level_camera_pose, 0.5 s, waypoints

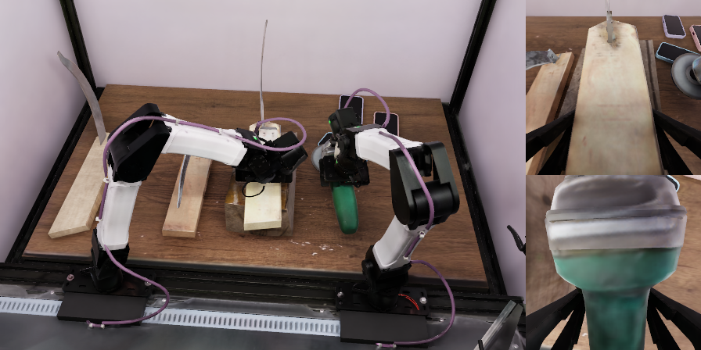R 192 950 941, -4 91 41, 100 2 5, 65. L 4 926 966, 1 67 74, 100 1 -2, 84. Camera 1045, 0 70 71, 100 0 0
R548737485496591541600502505065 L501731492501567574600501498084

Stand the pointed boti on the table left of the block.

R549743484499593538600500502024 L501731492502567574600500497044
